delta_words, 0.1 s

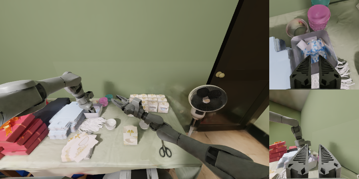R -144 378 585, -83 -21 51, 52 -1 85, 46. L -374 577 636, 7 96 26, 97 0 -25, 35. Base. Camera 599, 0 46 89, 100 0 0

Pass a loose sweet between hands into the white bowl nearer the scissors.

R tipaway 0 close 1 L left 2 down 3 near 1 tipaway 0 close 1
